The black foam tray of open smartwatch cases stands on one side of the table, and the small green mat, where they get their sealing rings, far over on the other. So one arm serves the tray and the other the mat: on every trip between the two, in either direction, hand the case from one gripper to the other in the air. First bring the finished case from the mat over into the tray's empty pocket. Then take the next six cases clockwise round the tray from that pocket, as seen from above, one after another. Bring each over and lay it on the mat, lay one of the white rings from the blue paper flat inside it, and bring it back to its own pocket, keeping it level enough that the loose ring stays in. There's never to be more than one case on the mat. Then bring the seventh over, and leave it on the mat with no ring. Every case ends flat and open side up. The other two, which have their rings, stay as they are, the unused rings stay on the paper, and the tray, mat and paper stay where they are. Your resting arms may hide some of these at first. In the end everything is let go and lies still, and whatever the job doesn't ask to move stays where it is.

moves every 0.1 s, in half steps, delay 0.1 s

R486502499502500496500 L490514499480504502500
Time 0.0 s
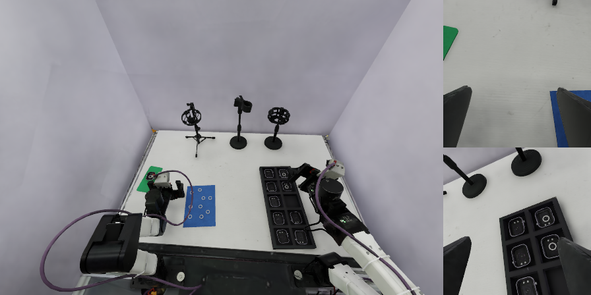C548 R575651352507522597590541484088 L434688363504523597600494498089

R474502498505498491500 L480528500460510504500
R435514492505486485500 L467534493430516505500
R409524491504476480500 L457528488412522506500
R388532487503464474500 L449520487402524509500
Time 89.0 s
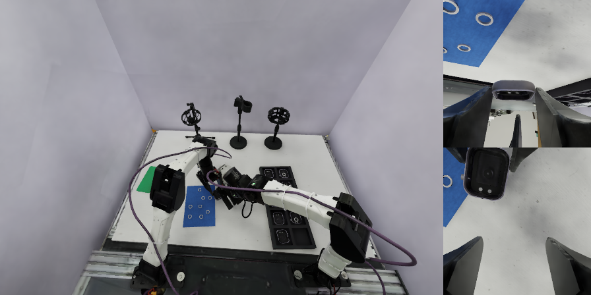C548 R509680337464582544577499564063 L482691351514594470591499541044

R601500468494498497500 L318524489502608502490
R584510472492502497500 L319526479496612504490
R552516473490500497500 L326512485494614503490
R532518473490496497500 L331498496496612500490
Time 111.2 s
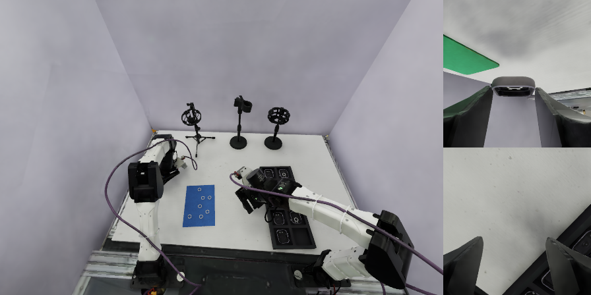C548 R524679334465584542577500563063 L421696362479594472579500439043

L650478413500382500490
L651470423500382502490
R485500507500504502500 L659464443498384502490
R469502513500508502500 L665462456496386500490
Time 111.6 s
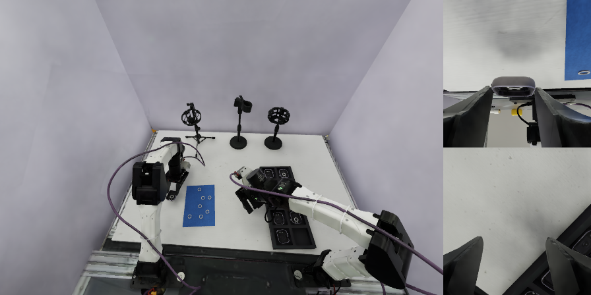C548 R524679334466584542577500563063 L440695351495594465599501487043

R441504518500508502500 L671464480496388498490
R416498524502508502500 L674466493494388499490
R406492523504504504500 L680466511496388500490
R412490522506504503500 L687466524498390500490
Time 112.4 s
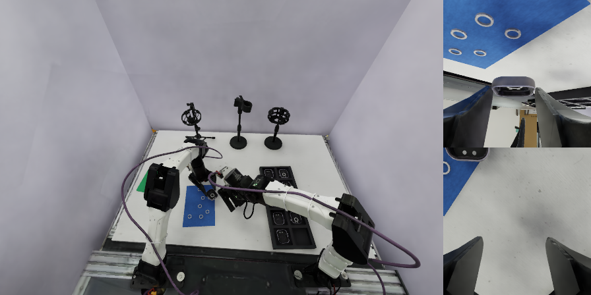C548 R506683337466585540577501564063 L485692351519594470576505565043

R465502533506502503500 L582472480509502493490
R467504535506502503500 L558472472507506493490
R473500533506502503500 L536474480505504493490
R477498530506504503500 L523474488505502493490
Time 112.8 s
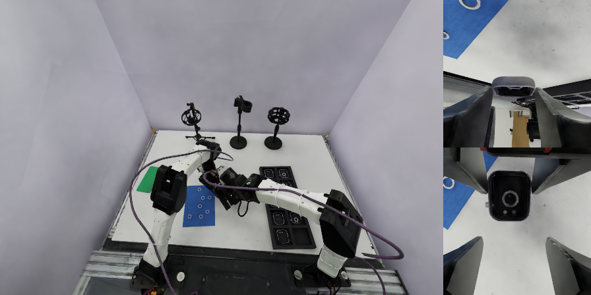C548 R502686340466585540577501564063 L495691348519594471578504563043

R482492526506504503500 L517476490503500494490
R484490524506502503500 L515480493503500494490
R488488519506502501500 L513480493503500494490
R490488517506502501500 L513480493503500494490
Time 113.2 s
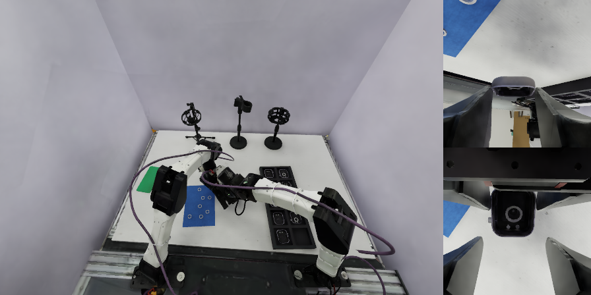C548 R500687341466585540577501564063 L495690348519594472578503563043

R491486515506502503500 L513482493
R495488513504502502500 L511486493
R495488513 L510496495
R495488513 L504504496
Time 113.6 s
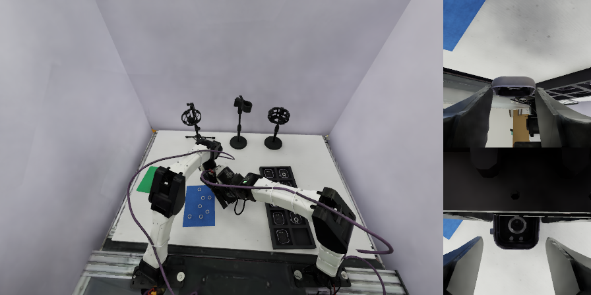C548 R500687342466585540577501564063 L496687347522594474578500563043

R497490510 L500506498
R499494508 L498506500
R503498506
R502500504
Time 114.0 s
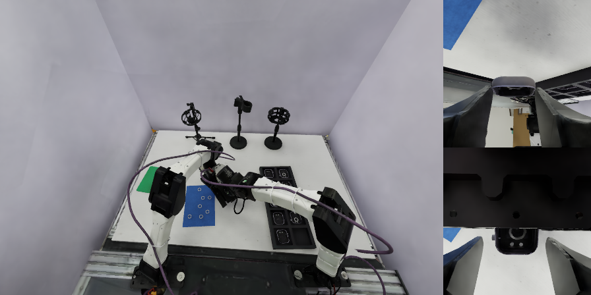C548 R499686343465584542577501564063 L497688346522594473578500563043

hold
hold
hold
R502500500500500500460
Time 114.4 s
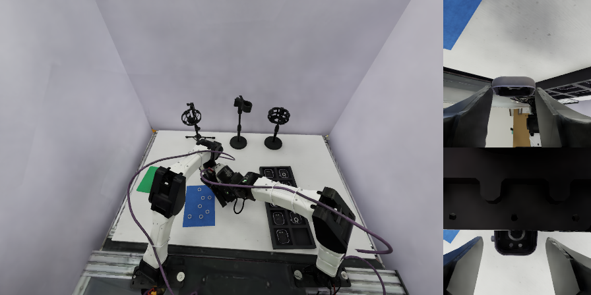C548 R499686343465584542577500563063 L497688346522594473578500563043

R502500500500500500460
R500502500500500500460
R500500498500500500460
R500500498500500500460
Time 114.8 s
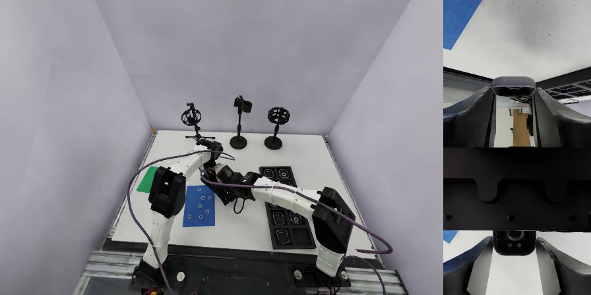C548 R499686343465584542577500563043 L497688346522594473578500563043

R500500500500500500460
L498500502500500502528
L500500502500500502528
L500500502500500502527
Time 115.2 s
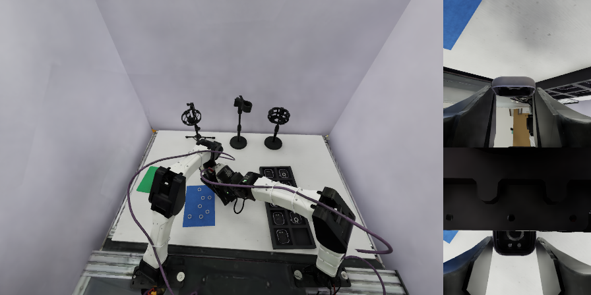C548 R499686343465584542577500563043 L497688346522594473578500563067

L498498502
R515500487500504502490 L484480504496504502500
R529498471502508504490 L468464505492510505500
R571496449502520502490 L435466516496512502500
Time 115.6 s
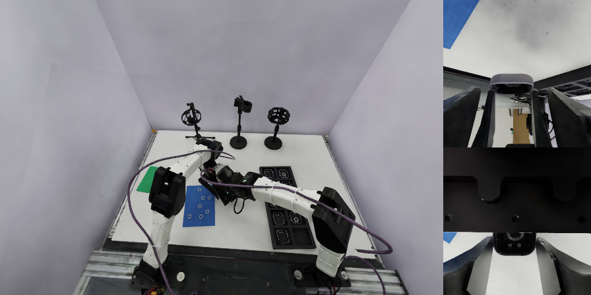C548 R500687342466584542578500563043 L497685348522594474578499562070

R606486432502530504490 L401482519498512502500
R643474418500542502490 L379498516496506504500
R670480407498550498490 L375502516
R683486400495556494490 L402500501496500504500
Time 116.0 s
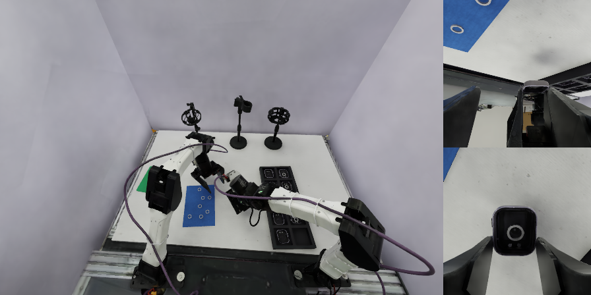C548 R519686331473584547586499551043 L483683354522594475578498563070

R695496397493560489490 L427496491496500502500
R697502393493560485490 L456490484
R697508391490558483490 L472486485
R688510388488548483490 L483484486
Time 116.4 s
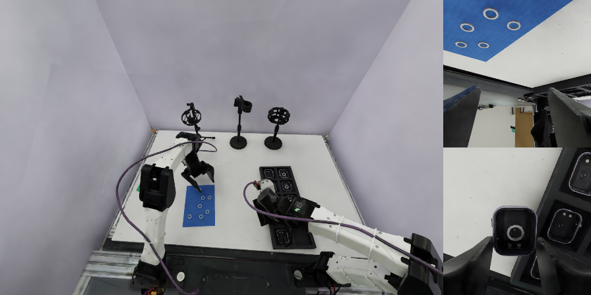C548 R545683317486585552596499528043 L476684354522594473577500564070

R678512389488540483490 L485484485
R643508416495532492490 L485486485
R613508441504528502490 L485486485
R585526462502522502490 L487486487
